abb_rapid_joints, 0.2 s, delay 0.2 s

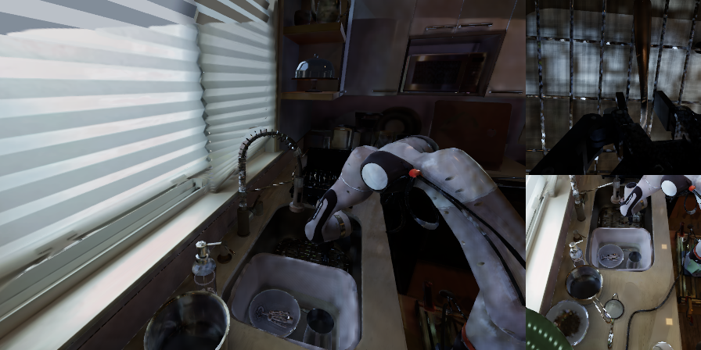R joints -23 42 -14 -118 17 156 -60, 418 -359 47, -9 -1 -100, -16 99 0, 34. Camera 322 528 836, 40 -84 -37, -90 -43 0
MoveAbsJ [-23.3,42.1,-14.2,-118.1,16.8,155.9,-59.8], vmax, fine, tool0;
g_MoveTo 34.3;

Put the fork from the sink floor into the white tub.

MoveAbsJ [-23.2,41.7,-14.3,-118.4,16.7,155.8,-59.8], vmax, fine, tool0;
g_MoveTo 34.2;
